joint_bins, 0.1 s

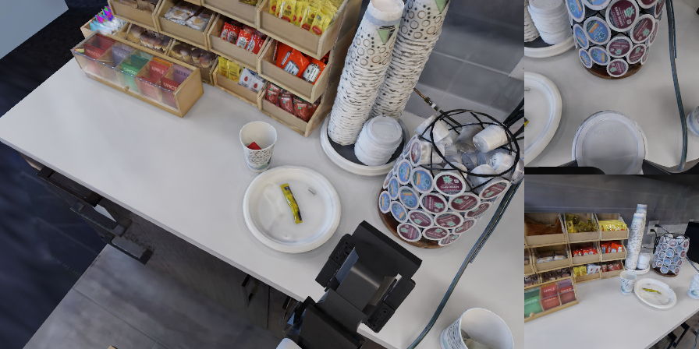R joints -8 82 58 -18 2 1, 380 -63 137, 74 -16 -65, -19 -98 2, 69. Camera 150 -8 769, 46 28 -85, 51 -86 0

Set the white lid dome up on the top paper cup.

128 128 128 128 127 128 227
